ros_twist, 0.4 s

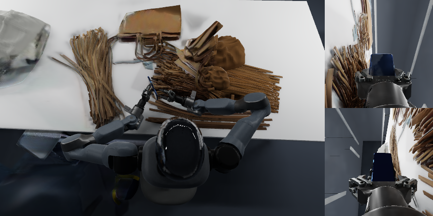R 445 82 182, 35 94 1, 0 1 -100, 103. L 499 136 174, 90 -43 -1, 1 -1 100, 82. Camera -22 38 1215, 33 2 -95, 1 -100 -2

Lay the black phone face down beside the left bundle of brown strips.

right_twist: {linear: {x: 0.002, y: 0.000, z: 0.002}, angular: {x: 0.00, y: 0.00, z: 0.00}}
right_gripper: {position: 0.103}
left_twist: {linear: {x: -0.001, y: -0.002, z: 0.000}, angular: {x: 0.00, y: 0.00, z: 0.00}}
left_gripper: {position: 0.041}
